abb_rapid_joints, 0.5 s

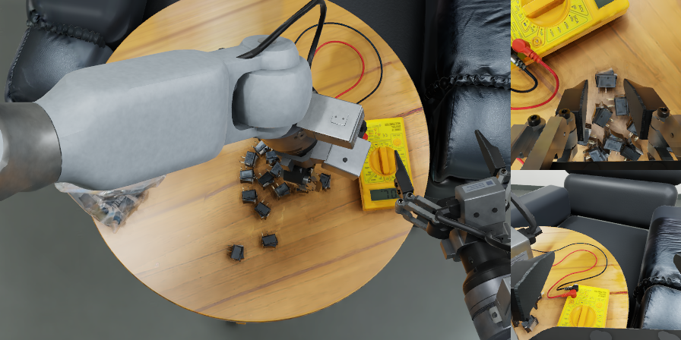R joints -101 75 32 128 12 -13 -2, 418 -211 164, 95 15 -27, 15 -99 -1, 98. L joints -28 -81 92 -81 -45 22 42, 421 -87 34, -13 -26 -96, -90 44 0, 34. Camera 170 28 1112, 24 -2 -97, -10 -99 0
T_ROB_R: MoveAbsJ [-100.5,74.8,32.2,128.3,12.0,-13.0,-2.1], vmax, fine, tool0;
T_ROB_R: g_MoveTo 98.4;
T_ROB_L: MoveAbsJ [-28.2,-80.6,91.7,-80.6,-45.2,21.8,42.2], vmax, fine, tool0;
T_ROB_L: g_MoveTo 33.8;

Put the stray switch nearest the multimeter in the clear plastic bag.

T_ROB_L: MoveAbsJ [-25.1,-80.8,90.2,-79.2,-42.2,22.6,42.5], vmax, fine, tool0;
T_ROB_L: g_MoveTo 34.0;
